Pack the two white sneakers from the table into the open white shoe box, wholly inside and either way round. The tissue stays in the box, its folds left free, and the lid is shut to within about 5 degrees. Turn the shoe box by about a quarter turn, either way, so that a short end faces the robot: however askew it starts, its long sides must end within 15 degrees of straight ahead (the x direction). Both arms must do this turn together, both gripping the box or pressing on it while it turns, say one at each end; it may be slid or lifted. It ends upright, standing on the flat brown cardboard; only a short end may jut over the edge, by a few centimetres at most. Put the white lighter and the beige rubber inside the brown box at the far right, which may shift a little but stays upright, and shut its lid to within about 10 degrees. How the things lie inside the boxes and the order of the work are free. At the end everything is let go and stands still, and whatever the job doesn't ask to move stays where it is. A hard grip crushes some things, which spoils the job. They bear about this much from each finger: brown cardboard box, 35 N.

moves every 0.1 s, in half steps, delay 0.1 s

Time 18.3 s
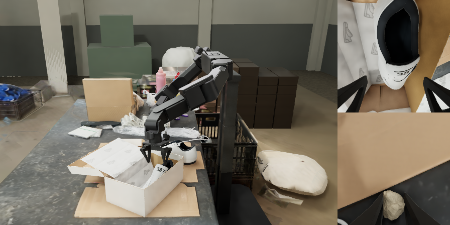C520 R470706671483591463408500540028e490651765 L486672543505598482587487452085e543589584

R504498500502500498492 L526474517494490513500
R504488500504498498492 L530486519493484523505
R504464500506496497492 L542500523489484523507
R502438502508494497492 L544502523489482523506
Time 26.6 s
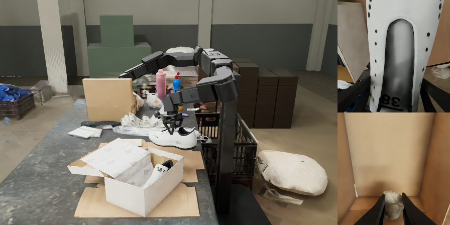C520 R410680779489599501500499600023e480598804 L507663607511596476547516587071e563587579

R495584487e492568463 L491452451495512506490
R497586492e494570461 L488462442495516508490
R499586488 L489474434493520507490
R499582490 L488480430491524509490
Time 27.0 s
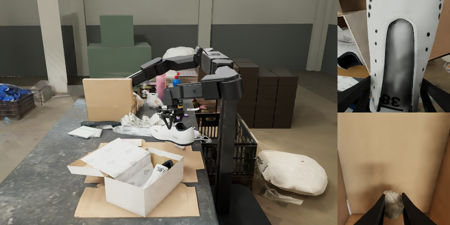C520 R408694778490599501500499600023e478608798 L505655602505596473562518577071e569585579

R499560490 L490484430491526509490
R501546492 L490484430491526507490
R501526492 L492484429493524507490
R505518491 L490484428493526509490
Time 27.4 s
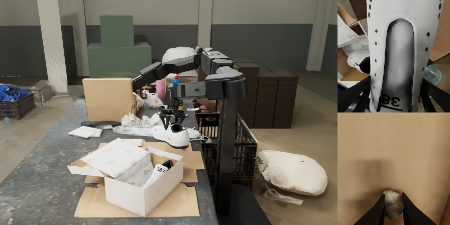C520 R407703779490599501501499600023e477614792 L503654593494595469580524556071e574585579

R508516485498500498527 L492482427491526509490
R508516485498500498527 L494482427491524507490
R508516485498500498518 L492482429493526507490
R510516485 L494482429493526507490
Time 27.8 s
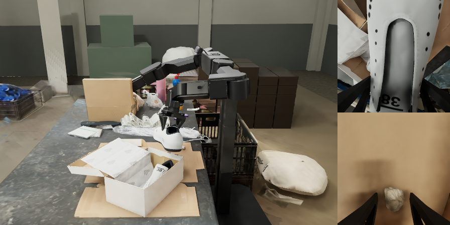C520 R406703779490599501502499600048e477615791 L500652584481593468591529530071e577585579

R508504487 L496482431493524507490
R505488489 L493482433495524508490
R505460491 L489484436495522506490
R507438493 L487484438497520506490
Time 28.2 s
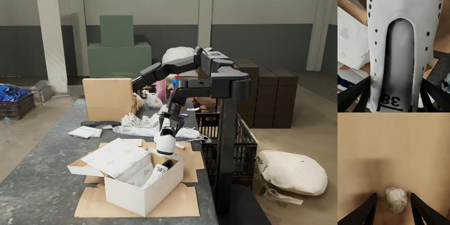C520 R408704777491600502503498600049e477614792 L497651573470591471595532504071e579585579

R497414506 L481490439498520504490
R497412506 L476492441500518502490
R506418503e513458550 L470496442500516498490
R510422503e515464550 L462500445500516496490
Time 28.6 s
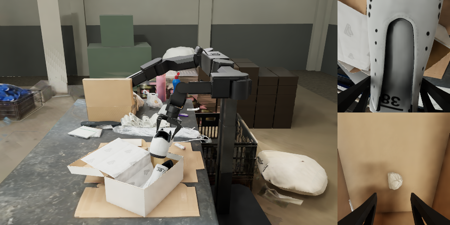C520 R409691777491600502503499600049e478607799 L493650563465591476594532486071e578584579

R512424515498492502500 L452504444500514496490
R513422530500490500500 L453504438500510496490
R518428538502490500500 L453506434501508492490
R522438539502490500500 L451506432503506492490
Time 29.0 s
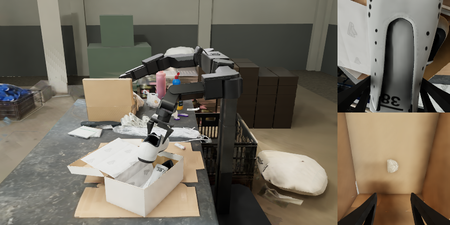C520 R412678780493600500499500600049e481600808 L483652556466593484592529472071e567583579

R539454530500484496500 L447506430501504494490
R548464523502482496500 L452506426499502492490
R561476515503480494500 L460510427499504490490
R572486508501476492500 L464514428499502490490
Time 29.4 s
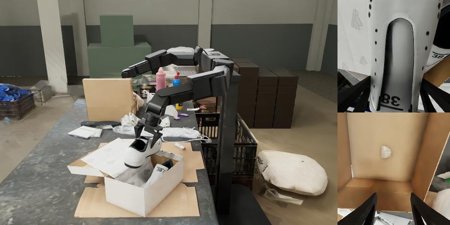C520 R420671785496600500490500599049e486595817 L470653548469595491589526463071e551582582

R574490506501476492500 L479510435499498492490
R576490508503476492500 L492506443494494495490
R574488506503476492500 L507502458496492498490
R576488504501476492500 L513500471496492498490
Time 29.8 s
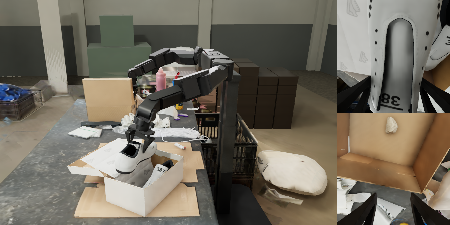C520 R434671785503600500475501597049e492593825 L464655541472596493589523460071e537583587

R576490506501476492500 L510500481
R576490508501476492500 L507502489
R572490504503476494500e529474527 L507502489
R572490500503478494500e526472523 L507502489
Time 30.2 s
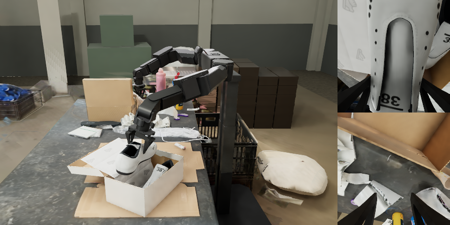C520 R448670786510599501460503591049e497591831 L465655540473596493589522460071e536584587

R570490490501478494500 L505500489
R570494484499480492500 L503500492
R563494473501482494500 L503500494
R552494470500484496500e497478494
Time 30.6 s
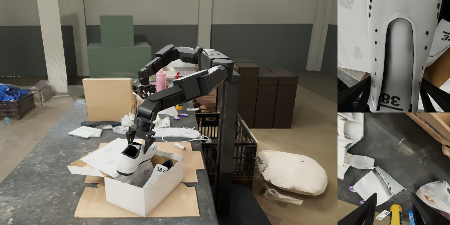C520 R460670783515599503448505585049e500588834 L465655539473596491590522461070e536584587

R537492474500486498500e493474489
R529492477502490498500
R525494473500490498500
R523496472500488498500
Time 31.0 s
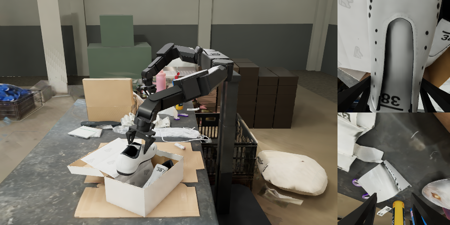C520 R467670779517598505443506582049e499586833 L465655539473596491590522461070e536584587

R519496478500492498500
R518496482500492498500
R516496486500494498500
R516496486e491486489
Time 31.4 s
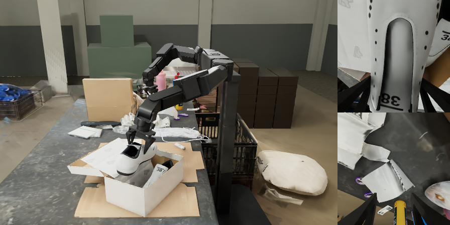C520 R469670776518598505440507580049e498585831 L465655538473596491590522461070e536584587

R516496484500494498500e491484487
R514494483502492500500
R509494489500494502500
R507494493
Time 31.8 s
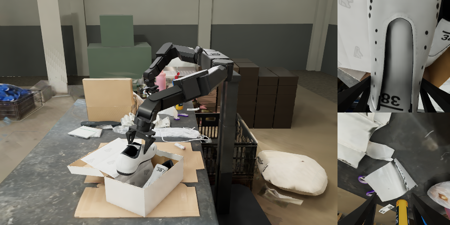C520 R472670774519598506439507579049e497584830 L465655539473596491590522461070e536584587

R504494496
R502494498
R502494498
R502494498
R502494498
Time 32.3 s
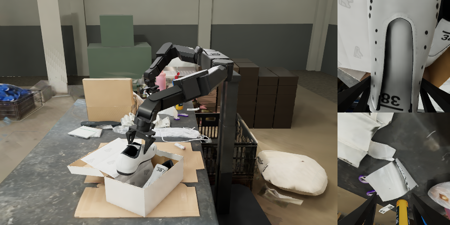C520 R472670773519598506438507578049e497584830 L465655539473596491590522461070e536584587

hold
hold
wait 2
R503500492500498500500 L504522500
R506502483498494502500 L508544499500498500490
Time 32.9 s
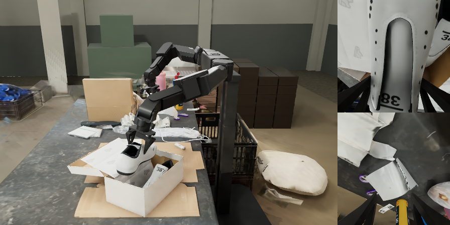C520 R473669773519598506438507578049e496584829 L465655538473596491590521461070e536584587

R512504461494488503500 L510566501
R521508442492482503500 L504566500
R528510433492476503500 L503572506
R530512427492476503500 L503576512
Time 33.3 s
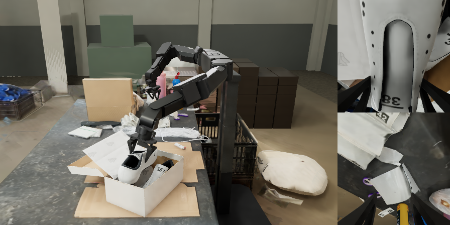C520 R474670766515599503431508572049e494584827 L467666537473596489590522463070e534589588

R532514429490476503500 L497564510
R532514427490476503500 L498550500
R534514429490478503500 L496544498
R532512427490476503500 L498542496
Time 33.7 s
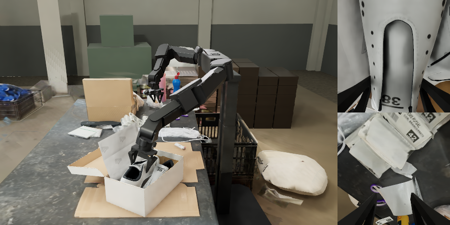C520 R478671753511599499421509560049e489586820 L467679539474596491590520461070e530596590

R534512429492476501500 L502542498e489538509
R532512429492478503500e472540459 L505540494e491536507
R532514427490478503500e474544459 L505528492
R538514428488478501500 L509524493
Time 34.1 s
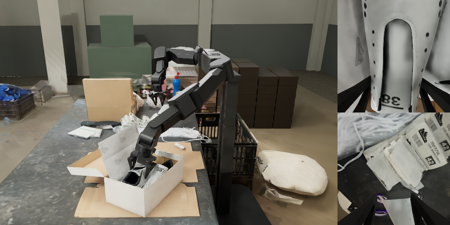C520 R483672739507600494412509547049e483590811 L465686539473596491589522461070e527602592

R530512429490478503500 L508514497502496500519
R532510427490478503500 L510512499502498500519
R532514429490478503500 L510510499500498498517
R534512429490476503500 L510508497500498498505
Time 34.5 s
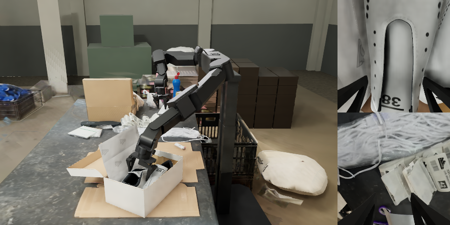C520 R487674726504599488406508533049e478594802 L465687539472596491589523461085e526604592

R532512429490478503500e484540448 L512500499
R530512429490478503500e486542448 L516492498
R530516429490480501500 L520470504
R522514430492482503500 L528450501
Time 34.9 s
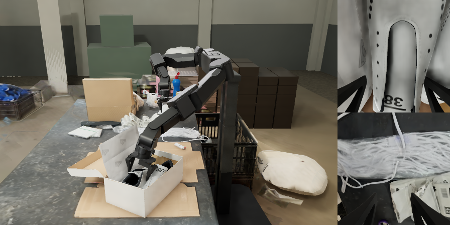C520 R494675712503598482401506515049e475599791 L465687539473596490590522462088e527602591

R518514428492482503500 L528434499
R520516428490482503500 L526434505
R520518430490484503500 L523442509
R520520432490484503500 L526448505500506498500
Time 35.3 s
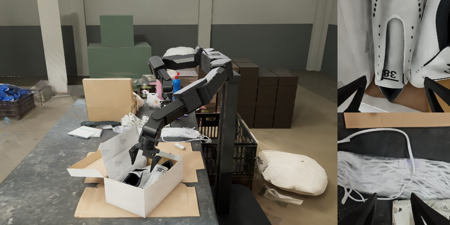C520 R499676699503597475400503500049e473602780 L469675539473596490590521463088e536594586

R518522432488482501500e501544452 L540466484497506494486
R518524432488482499500e503548456 L547480471497506494486
R516528431484486496500 L559494456493504489479
R514526427484486496500 L562496449491504489487
